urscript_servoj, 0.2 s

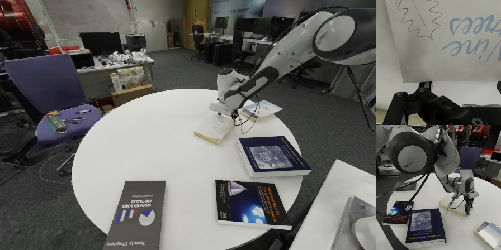R joints -26 58 14 -82 -42 141 91, 701 -233 8, 6 -28 -96, 98 21 0, 87. Camera 228 464 562, 63 -50 -60, -64 -77 -3
servoj([-0.4617, 1.0085, 0.2409, -1.4288, -0.7395, 2.4573, 1.5818])
rq_move(1)

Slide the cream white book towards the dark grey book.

servoj([-0.5067, 0.9172, 0.3166, -1.5882, -0.6469, 2.4550, 1.6394])
